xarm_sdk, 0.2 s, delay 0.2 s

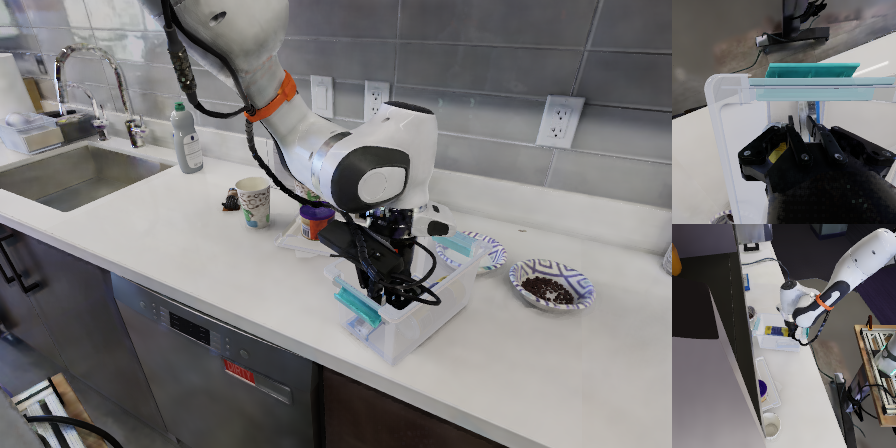R 507 -116 46, -7 1 -100, 14 99 0, 29. Camera 87 -387 518, 64 57 -51, 66 -75 -1
arm.set_servo_cartesian([506.6, -116.3, 46.0, -179.7, -4.2, 171.7])
arm.set_gripper_position(276)

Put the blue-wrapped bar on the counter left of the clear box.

arm.set_servo_cartesian([502.1, -103.6, 39.3, -189.1, -2.1, 173.9])
arm.set_gripper_position(281)
